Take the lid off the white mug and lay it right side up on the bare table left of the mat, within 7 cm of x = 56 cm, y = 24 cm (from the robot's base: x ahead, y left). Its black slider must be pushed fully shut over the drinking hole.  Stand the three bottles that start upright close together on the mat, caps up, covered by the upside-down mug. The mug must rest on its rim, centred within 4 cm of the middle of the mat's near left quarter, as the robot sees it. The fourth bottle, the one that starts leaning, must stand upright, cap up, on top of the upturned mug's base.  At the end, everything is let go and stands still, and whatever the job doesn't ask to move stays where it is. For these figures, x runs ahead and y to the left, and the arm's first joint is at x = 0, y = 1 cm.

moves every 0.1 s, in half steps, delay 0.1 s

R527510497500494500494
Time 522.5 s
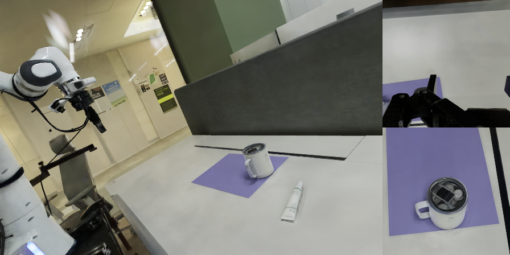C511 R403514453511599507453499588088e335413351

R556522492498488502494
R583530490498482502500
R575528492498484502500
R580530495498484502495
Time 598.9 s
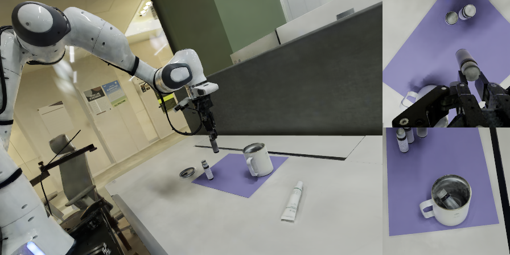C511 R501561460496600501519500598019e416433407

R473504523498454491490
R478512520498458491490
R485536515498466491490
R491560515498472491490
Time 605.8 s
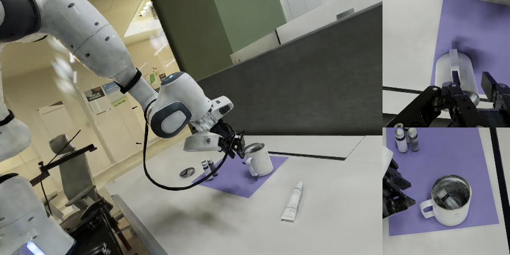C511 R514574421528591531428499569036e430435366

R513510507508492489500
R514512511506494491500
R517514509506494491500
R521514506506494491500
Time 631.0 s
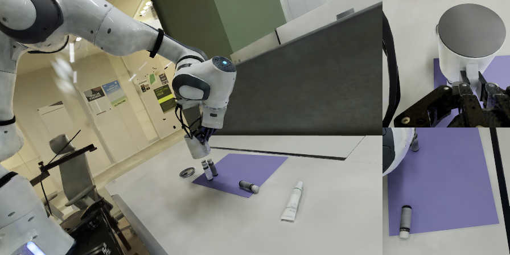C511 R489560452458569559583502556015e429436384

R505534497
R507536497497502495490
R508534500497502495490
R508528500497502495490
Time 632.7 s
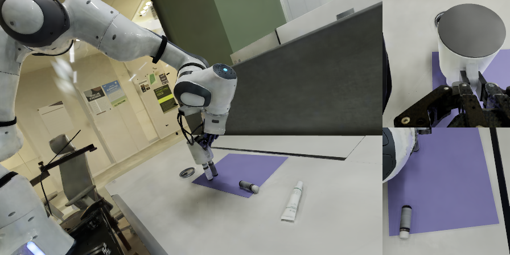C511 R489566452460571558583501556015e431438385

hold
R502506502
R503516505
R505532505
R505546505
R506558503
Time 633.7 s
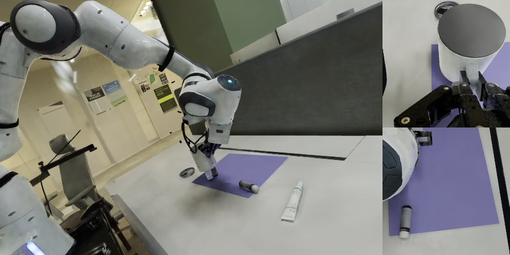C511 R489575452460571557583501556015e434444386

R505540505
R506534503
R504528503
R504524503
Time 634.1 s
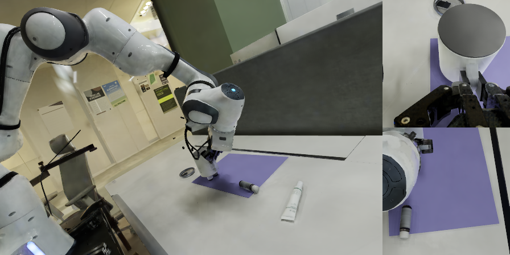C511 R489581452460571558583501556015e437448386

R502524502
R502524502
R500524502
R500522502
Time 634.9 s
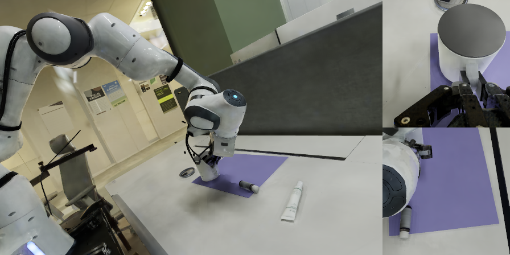C511 R489585451460571558583501556015e438451387

R502506502
R502506502
R502504502
hold
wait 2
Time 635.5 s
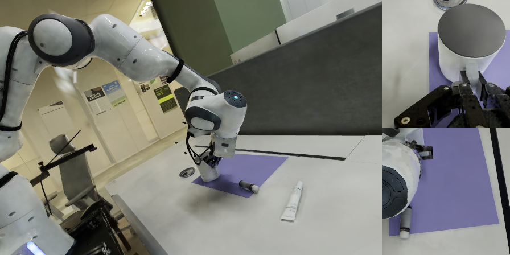C511 R489586452460571558583501556015e438451387

hold
hold
R498500500500502502529
R498500500500502502529
R498500500500500502528
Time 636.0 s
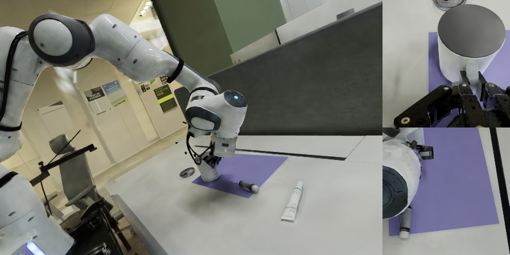C511 R489586452460571558583501556020e438451387

R496500499500500502519
R496500499500500502511
R496500497
R496500497
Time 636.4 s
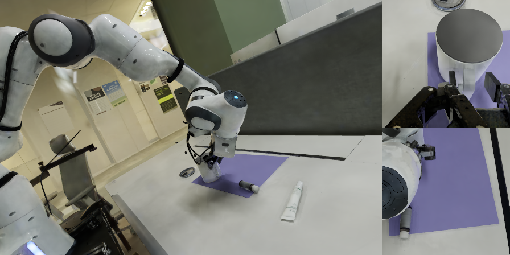C511 R490586452460571558583501556043e438451387

R496500499
R496500499
R496500497
R496500497
R496500497
hold
R508480481
R521462465
R536456442496500497500
R548454422493502495500
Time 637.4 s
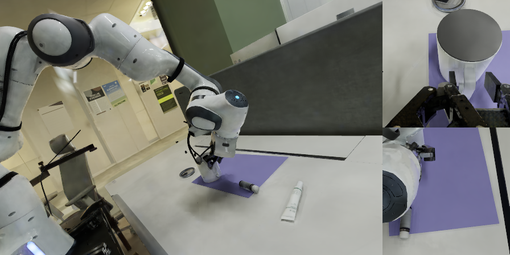C511 R491585450460570559583501555044e438451386

R537462432493500495500
R536476429489502494500
R537488426487502493500
R540498420485502493500
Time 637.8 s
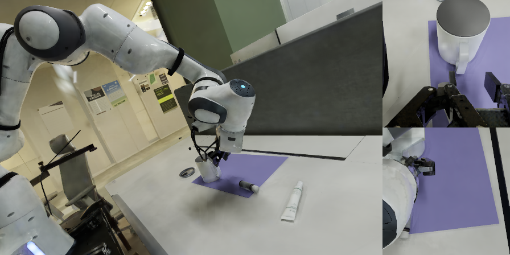C511 R497581440463573558585501553044e438449382

R545500413483502491500
R550500410483502491500
R551500412483504491500
R553500412484504489505
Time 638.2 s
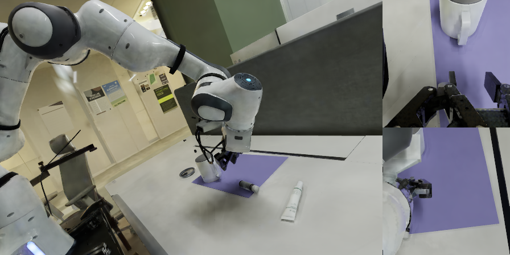C511 R503582428467578553586502551044e438448380

R552502418484504489505
R549504426484504489500
R543504437485502491500
R538514452487502491500
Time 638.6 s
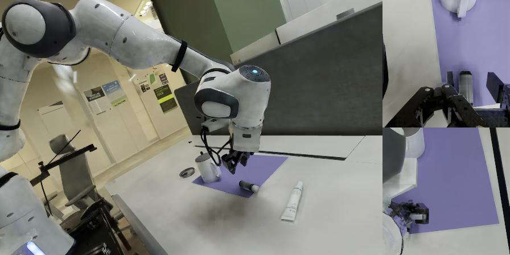C511 R509582416471582549587502549049e438448378

R531522463489502492500
R528528471491500492500
R527530475493500493500
R527528477493500493500
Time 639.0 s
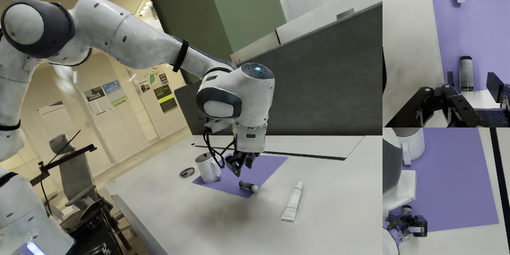C511 R511583412472584547588502548049e439449378

R527524477493500493500
R527522477493500493500
R525520476493498493500
R524518480493498493500
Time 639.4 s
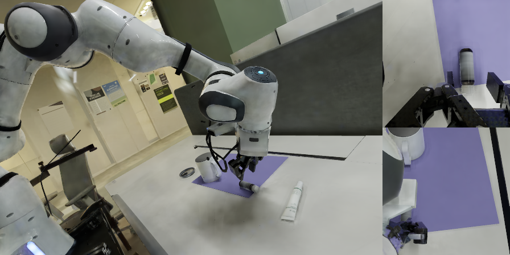C511 R513586409473584546588502547049e440451377

R521516484495498493500
R521512488495498493500
R519510487495498493500
R518508489495498493500
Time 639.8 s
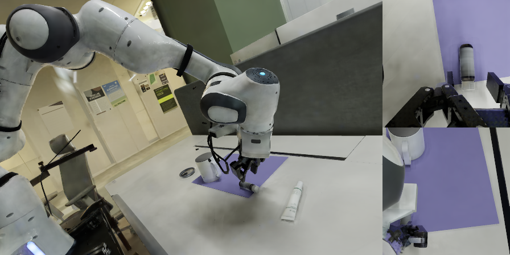C511 R513587409474585546588502547049e440452377

R516508489495498495500
R516508489495498495500
R514506490497498495500
R509504494
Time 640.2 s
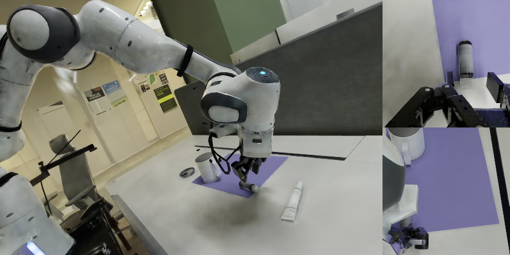C511 R515588408475586545588501547049e440452377

R505502497
hold
hold
hold
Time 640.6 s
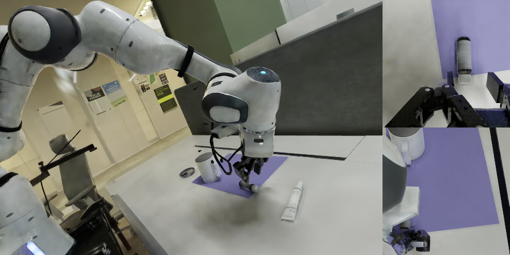C511 R516588407475586544588501547049e441453377

hold
R500518508
R499534516500496500500
R501534516
R498536520
R497536524
R498524520
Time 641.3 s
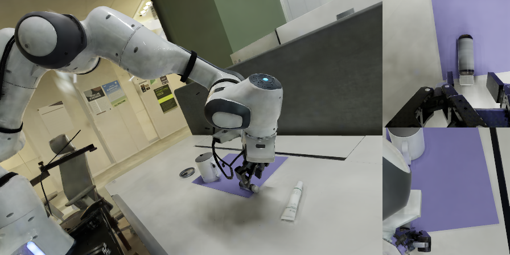C511 R515593408474586544588502548049e442456378

R496522520
R494518519
R494518519
R497512518
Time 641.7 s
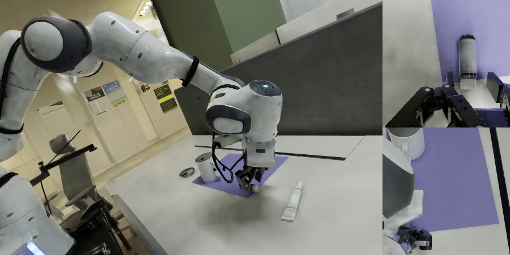C511 R514596409474587543588502548049e443458378

R495512517
R495514517
R495516517
R494516519
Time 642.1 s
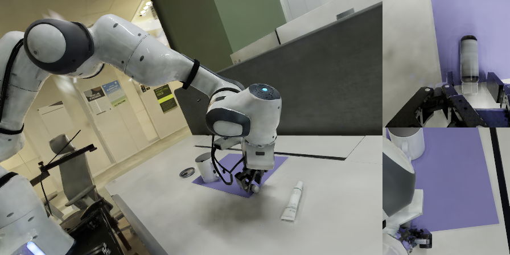C511 R514598410474587543587502549049e443459379

R495512517
R497506516
R499502514
R500498512
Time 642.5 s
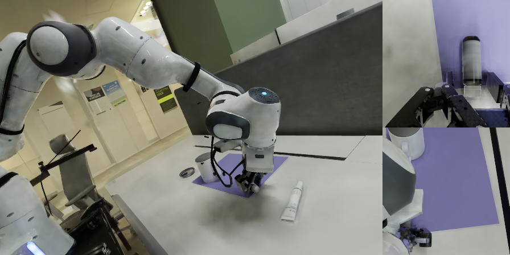C511 R513600411474587543587502549049e443460379

R500498512
R500498512
R500498510
R499498506
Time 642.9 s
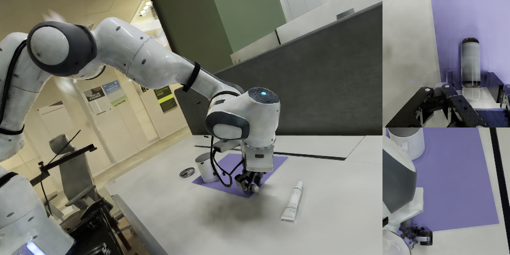C511 R513600412474587543587501549049e443460379

hold
hold
hold
hold
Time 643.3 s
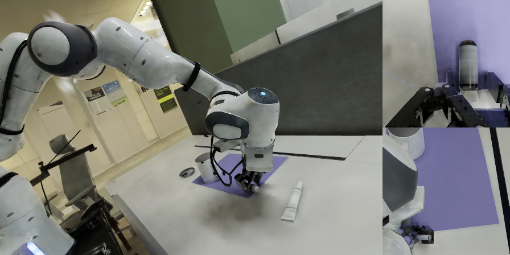C511 R513600413475586544587501549049e443460380

R498500498
R496500497
R496500497
R496500497
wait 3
R500498498500500500460
R500498498500500500460
R500498498500500500460
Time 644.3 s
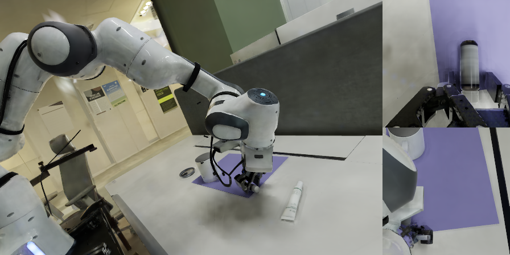C511 R513600413475586544587501549040e443460379

R500498500500500500464
R500498500500500500473
R500498500500500500477
R500498500500500500478
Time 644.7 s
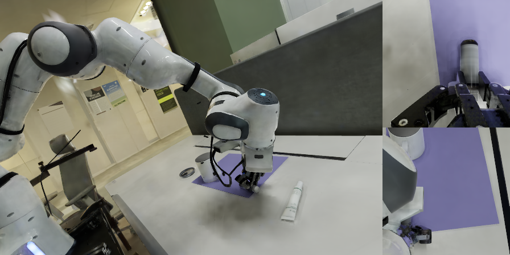C511 R513600413475586544587501549022e443460380

R500498500500500500478
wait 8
R500464502485498491490
R498428502471498482490
R484410517460498476490
R467402532452498475490
R453410546448498474490
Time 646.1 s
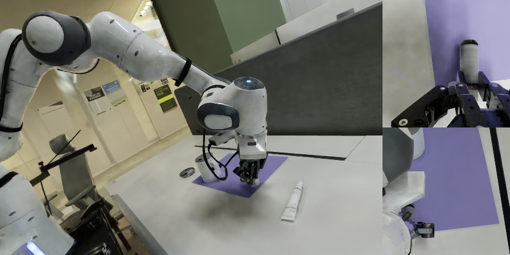C511 R515593413483593534587498549022e438452385

R442422548446498473490
R440432546448500474490
R445436544448500474490
R451436544448500472490
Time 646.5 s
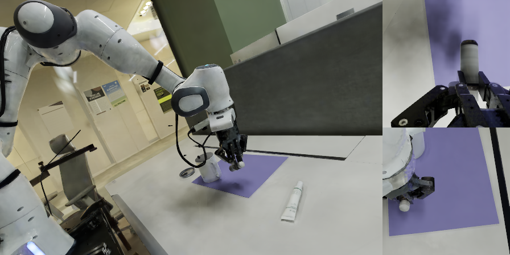C511 R509582423496599509586498552022e425439401

R457436545451500470490
R460436547451500468490
R462436548451500468490
R466436549451500468490
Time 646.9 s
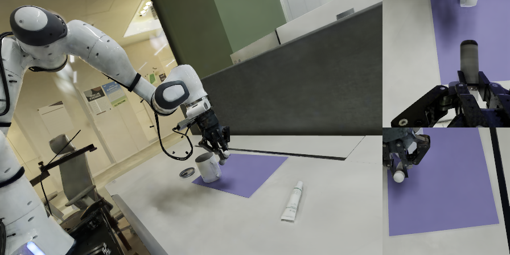C511 R502572431510598484585500553022e409433415

R466436549451500468490
R468440549451500468490
R472446550449500468490
R475460556448500466490
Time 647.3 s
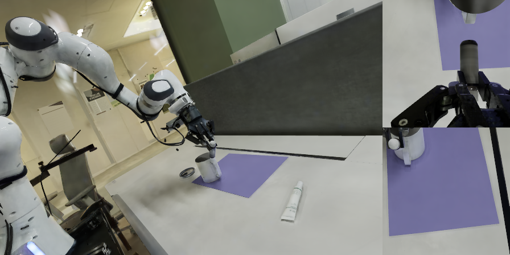C511 R495563439524590464584499554022e393432425

R479468565444500465490
R485480577444498463490
R490490582446496461490
R503494570456496465490
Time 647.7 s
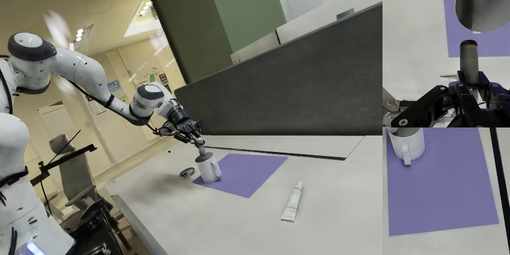C511 R485559448533577445584502554022e381438434

R509498561459496468490
R514496554465498471490
R515494550468498474490
R513494547472498476490
